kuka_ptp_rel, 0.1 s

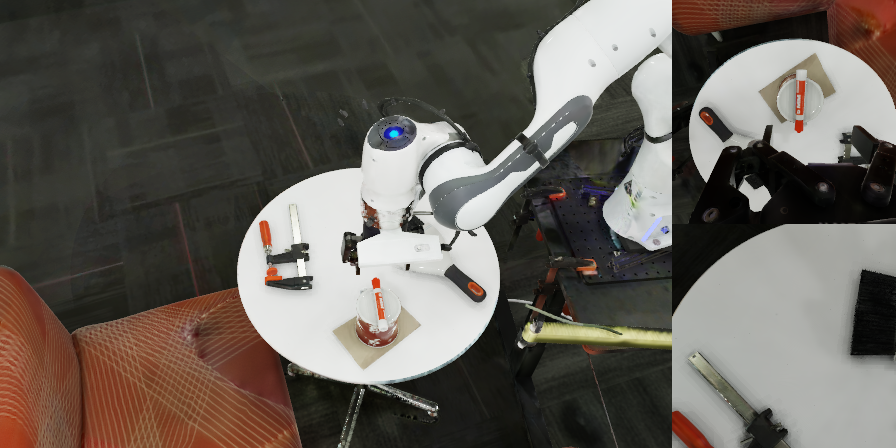R joints 35 24 -21 -107 11 130 98, 610 169 224, -1 -1 -100, 100 -1 -1, 88. Camera 758 829 1173, -6 -63 -77, -99 10 -1

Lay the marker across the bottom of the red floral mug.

END
